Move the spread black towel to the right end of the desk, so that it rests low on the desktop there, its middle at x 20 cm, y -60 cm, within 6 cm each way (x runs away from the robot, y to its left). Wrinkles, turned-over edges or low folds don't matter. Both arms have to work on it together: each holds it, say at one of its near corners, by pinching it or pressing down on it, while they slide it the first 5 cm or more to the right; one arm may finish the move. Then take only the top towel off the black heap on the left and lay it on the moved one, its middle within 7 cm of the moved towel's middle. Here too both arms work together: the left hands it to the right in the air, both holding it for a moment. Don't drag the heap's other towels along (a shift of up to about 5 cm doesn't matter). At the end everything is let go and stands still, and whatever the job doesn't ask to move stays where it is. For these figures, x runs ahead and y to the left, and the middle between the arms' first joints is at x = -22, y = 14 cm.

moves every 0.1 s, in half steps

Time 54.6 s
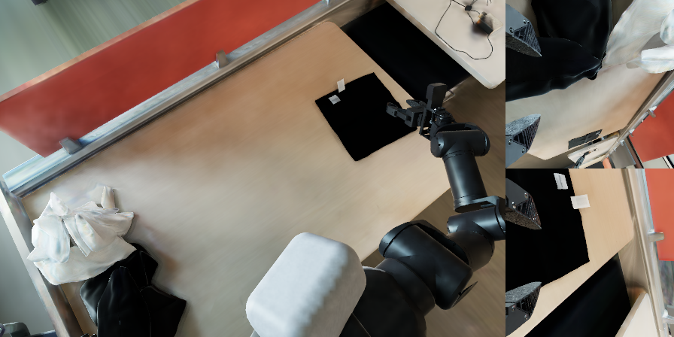C569 R630753419486561578598501518071e629688287 L384740222547547575563423509077e415654158

L488500497501490494500
L490500497501492494500
L492500498500494496500
L493502500500494496506
L491500499500494496506
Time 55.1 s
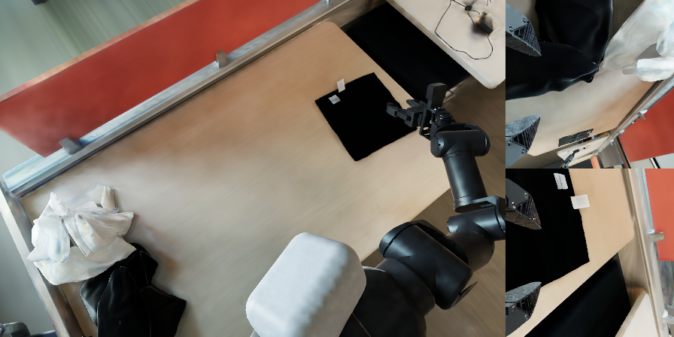C569 R630753419486561578598501518071e629688287 L382740221544545578558420513079e416656158

L494500499502494497505
L493500500502494497500
L495502497500494496500
L494500499500494496500
L494498499500496496500
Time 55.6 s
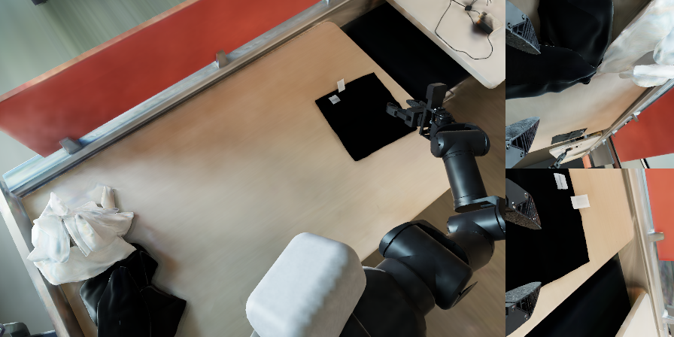C569 R630753419486561578598501518071e629688287 L380740220542543580554418516082e416658158

L493500500502496497500
L492500502502494497500
L494500499500494496500
L494500499500494496500
L493500500502496497500
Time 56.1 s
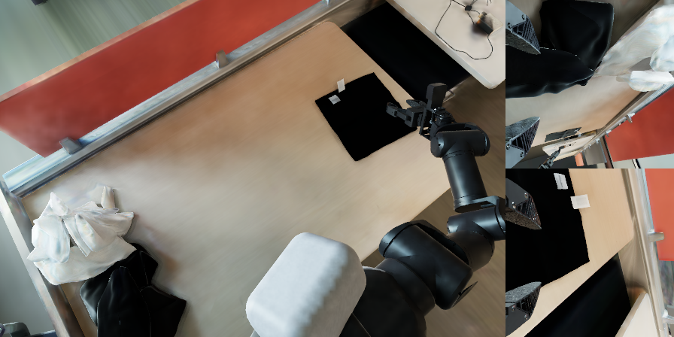C569 R630753419486561578598501518071e629688287 L379741219540541582551416518082e416660159

L496498502
L498498503
hold
hold
L500510504
L501524505
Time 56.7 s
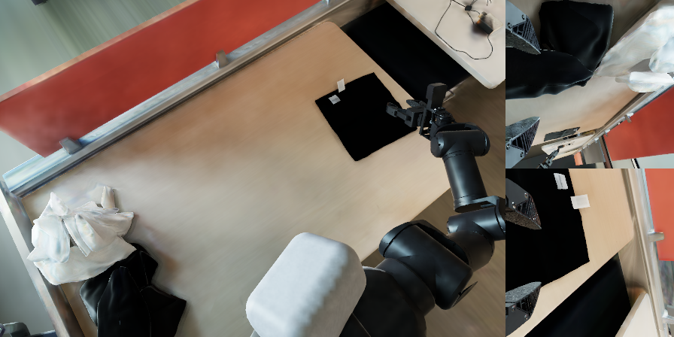C569 R630753419486561578598501518071e629688287 L378742220540541582551416518082e416663160

L502530508
L500528507
L499524506
L500526504
L501528505
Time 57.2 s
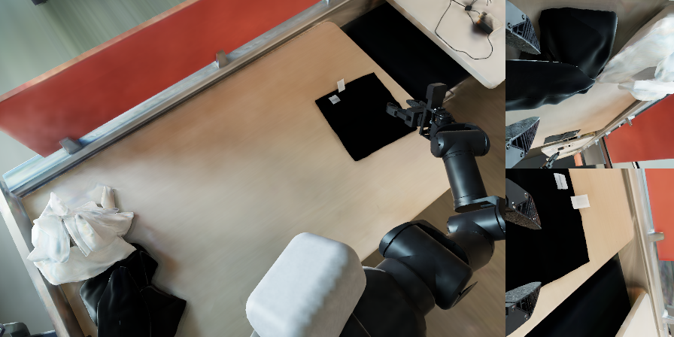C569 R630753419486561578598501518071e629688287 L378748221540541582550415517082e417670163

L502530508
L500530507
L500526507
L508520509
L518518513
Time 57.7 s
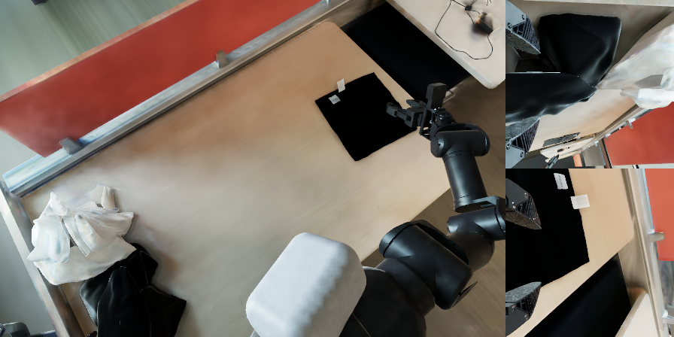C569 R630753419486561578598501518071e629688287 L379755223540540582550415517082e418675167

L523518511
L523518511
L523512511
L527506513
L526502511
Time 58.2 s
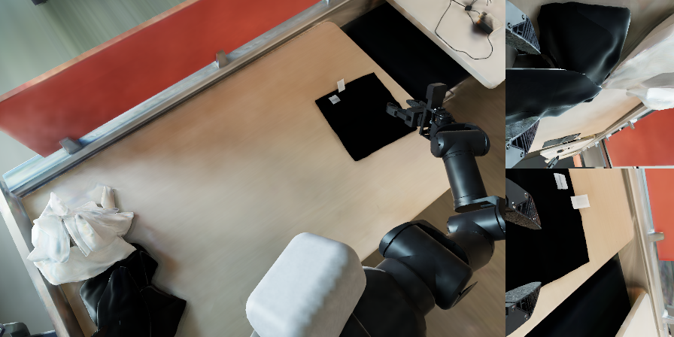C569 R630753419486561578598501518071e629688287 L385758226539540583550415517082e419674163

L526502511
L523502509
L521502508
L519504507
L518504508
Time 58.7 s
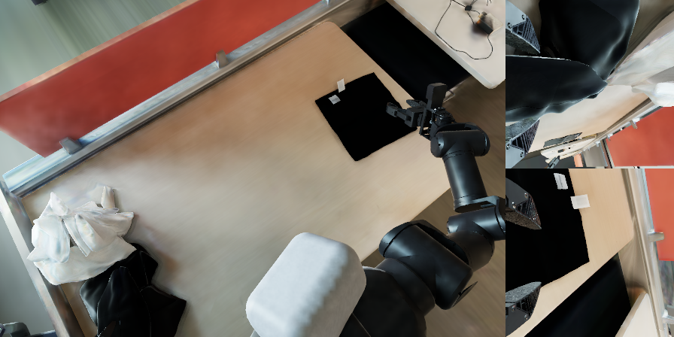C569 R630753419486561578598501518071e629688287 L390759229540540582550415517082e420672159

L511502504
L499492497500500500487
L488484493500498500487
L483478493500500500475
L486478492500500500481
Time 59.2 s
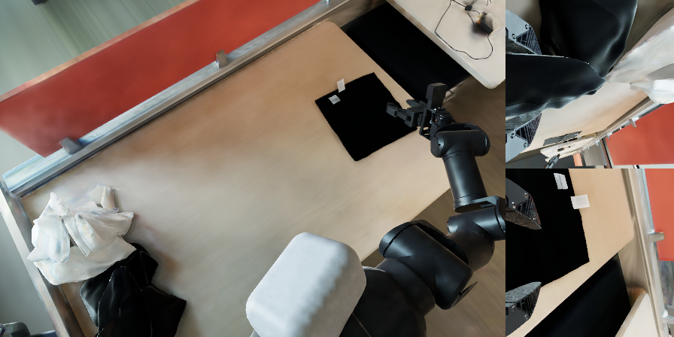C569 R630753419486561578598501518071e629688287 L389756228540540583550415517064e419670158

L484484495500500500474
L489488498500500500481
L495494501500500500460
L497498501500500500460
L500500500500500500463
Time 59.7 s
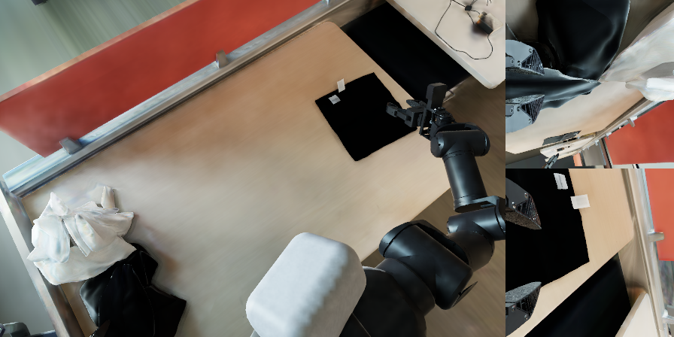C569 R630753419486561578598501518071e629688287 L386753227539540583550415517025e419669159

L502502501500500500476
L502502501500500500476
L502500501500500500476
hold
hold
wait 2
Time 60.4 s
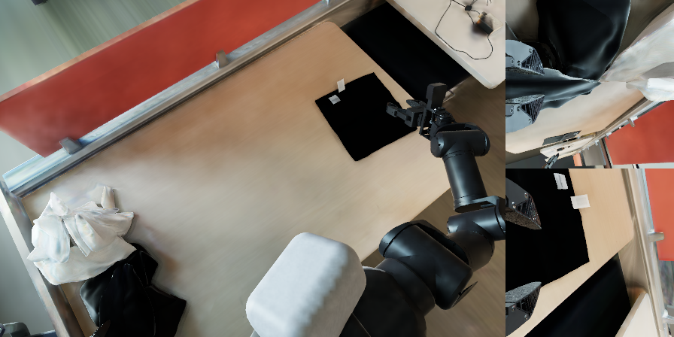C569 R630753419486561578598501518071e629688287 L387754227540540583550415517025e419669159

L498494499485500494490
L498490499471500486490
L498474503469500482490
L500464507470500480490
L502444513478500487490
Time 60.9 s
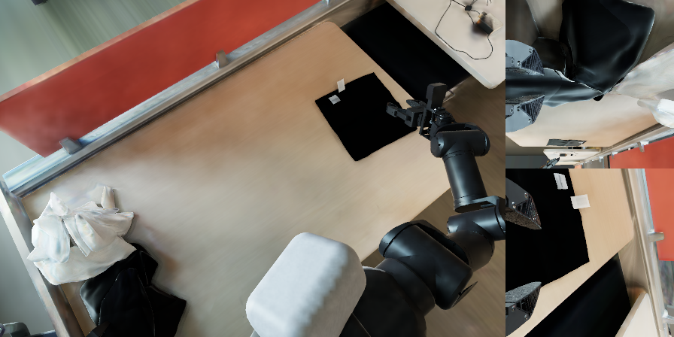C569 R630753419486561578598501518071e629688287 L388750226546553571538416538025e416665162

L501428522489498491490
L513408526511500502490
L520394537529500510490
L535406527527502513490
L549420526525504512490
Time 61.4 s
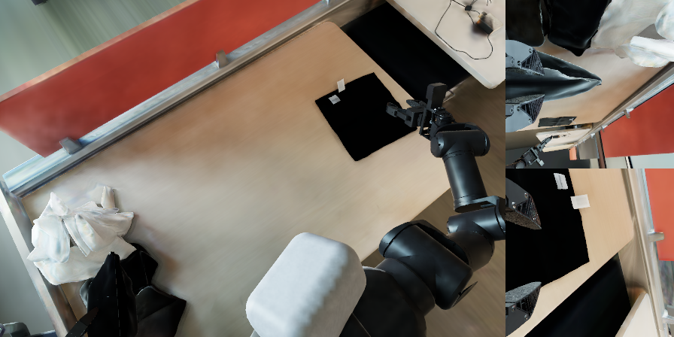C569 R630753419486561578598501518071e629688287 L391723238542541581542412523024e414639159

L540460507511504504490
L517492494
L502500497
hold
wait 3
L501502503e501504498
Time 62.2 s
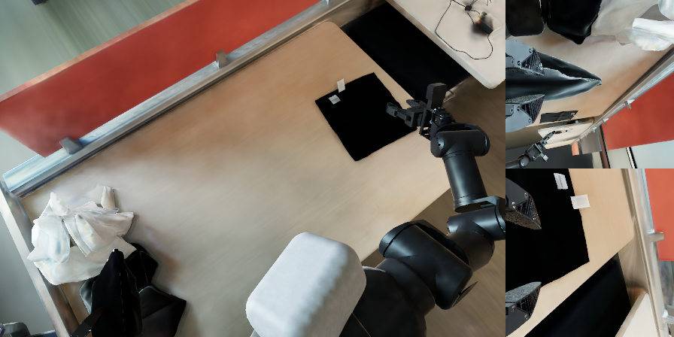C569 R630753419486561578598501518071e629688287 L395720238543539581543412520024e415633159

L498510515503496502490e500514496
L493520533509490505490e501526491
L493528552513486505490e503542488
L494534570513484505490e502556489
L494534594515480506490e501568494
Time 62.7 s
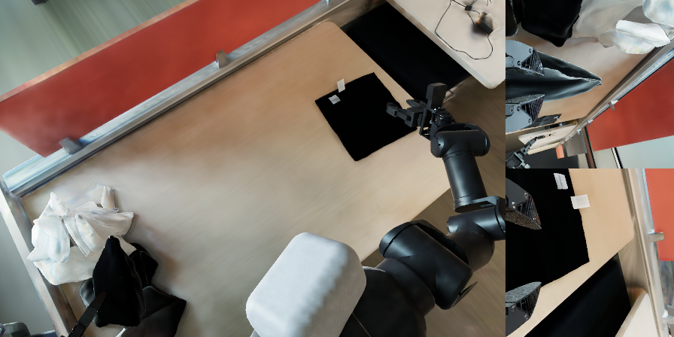C569 R630753419486561578598501518071e629688287 L392727250531535588546413518024e415642158

L494528614518478506490e499576502
L499522633520476502490e496584514
L506514654517474498490e495588529
L515506669514476496490e494588545
L527490680513476494490e493584560
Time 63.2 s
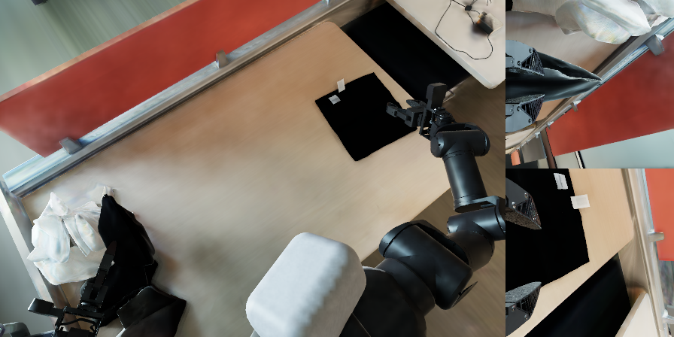C569 R630753419486561578598501518071e629688287 L391732282511525596544412518024e415660162

L539476687510478490490e492576578
L561468686507484488490e491566592
L576458680503488488490e493552604
L594450673499492486490e493538612
L608444657495496485490e496522615
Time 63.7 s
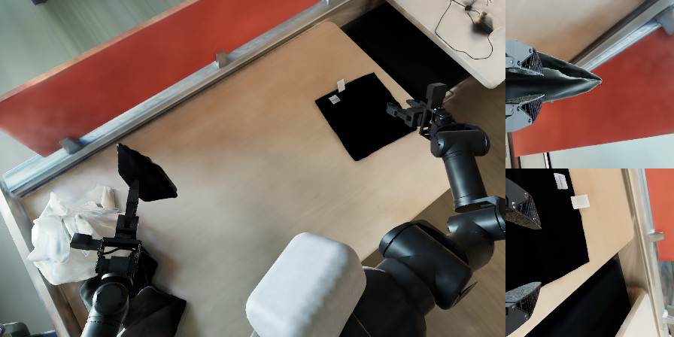C569 R630753419486561578598501518071e629688287 L406725331495524597530408524024e413676187

L617446637490500490490e499508613
L621446614488504493490e502496608
L620452593487504495490e506486601
L610458573486504496490e508480590
L599466553488506497490e509478577
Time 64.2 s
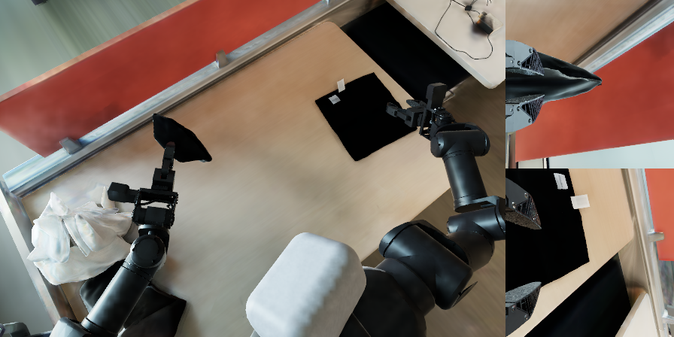C569 R630753419486561578598501518071e629688287 L433714355498536593524410536024e414674212

L580472537488506500490e509478561
L559482522490504501490e507482543
L536488514e506488526
L516496505e503494511
L504502500
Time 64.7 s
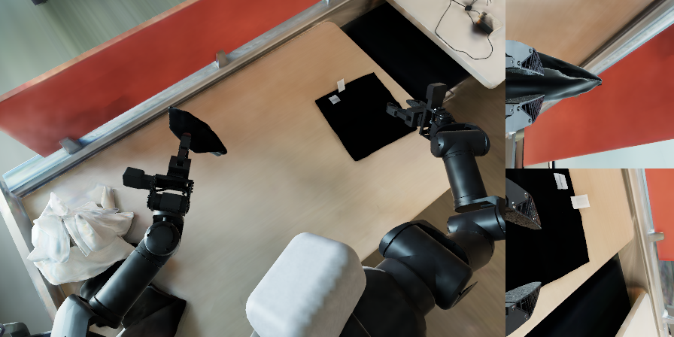C569 R630753419486561578598501518071e628688287 L443711359500541591526412540024e415671221

hold
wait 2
R489504498e498502499
R460512497497498501500e494508499
R413526491495494501500e486518496
R366534484495490501500e478528494
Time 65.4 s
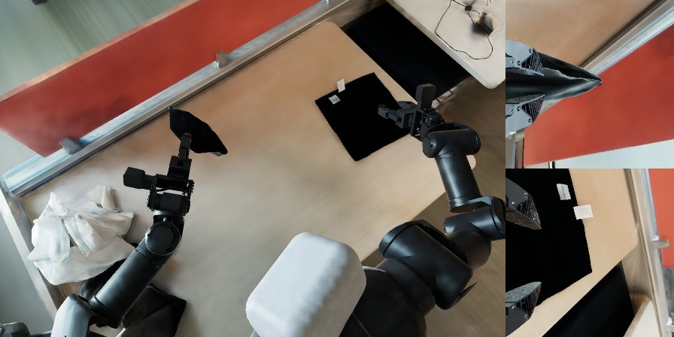C569 R620757418484563576598500520071e626691287 L444711359500541591525412540024e415671221

R325536475494486503500e471534495
R289532461493482505500e464540495
R259518446494478503500e456542495
R235500427495476504500e452544495
R223476408499472506500e446544497
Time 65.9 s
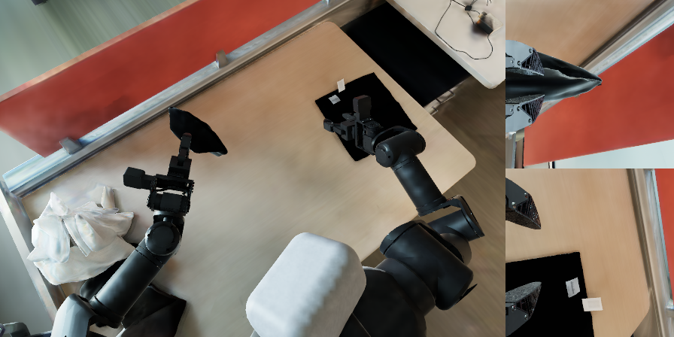C569 R564761404472567569594503535071e617700286 L444711359500541591525412540024e415671221

R222452389503468506500e442542496
R231426374506466506500e438540496
R251404363509466508500e436538500
R278384357515468511500e437532498
R313378357517470510500e441528498
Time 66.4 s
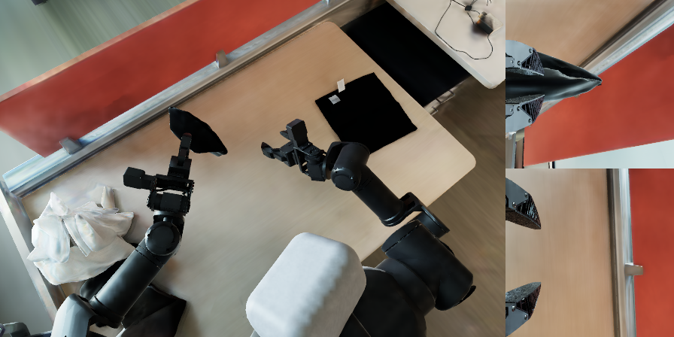C569 R504741372452560564581503559071e602709285 L444711359500541591525412540024e415671221

R345376364517472510500e444522500
R380382380516476512500e448518502
R411398398515480511500e458514501
R441422422512486507500e468508500
R467452453507492504500e481506501
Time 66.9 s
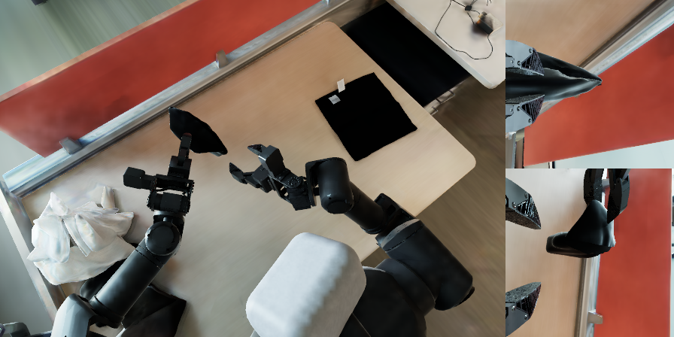C569 R481717348438549562571500571071e592713285 L444711359500541591525412540024e415671221

R484480479502496504500e493502500
R496494495
R498500499
hold
hold
R490508510e493500505
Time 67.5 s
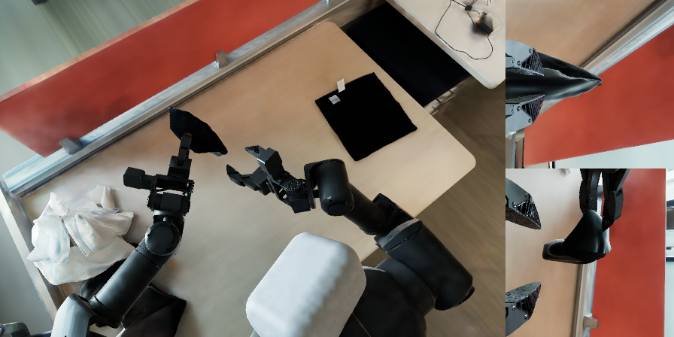C569 R479715346436547561569500572071e590713285 L444711359500541591525412540024e415671221

R465530537497502501500e475500515
R437552561e454500527
R423562569e442498531
R426558559501498498500e445496531
R447538539e462496522
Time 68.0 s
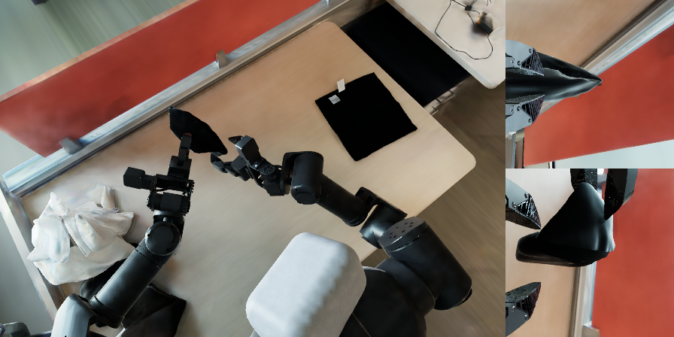C569 R464727360437547561570500572071e581713291 L444711359500541591525412540024e415671221

R476516514e481498510
R492502502
hold
hold
hold
R498500499500498500460
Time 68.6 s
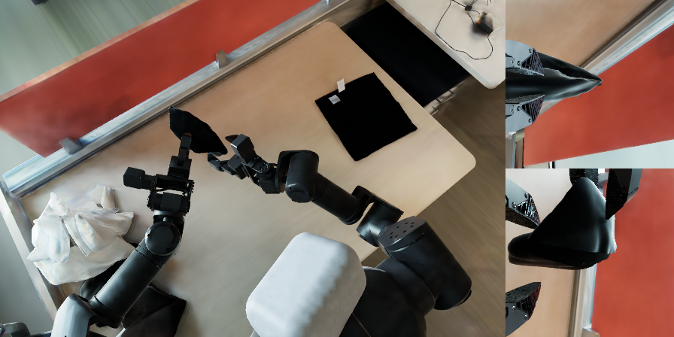C569 R462728361436547561569500572067e579713292 L444711359500541591525412540024e415671221

R498500499500498500460
R502500501500500500460
R502500501500500500460
R500500500500500500465
R500500500500500500469
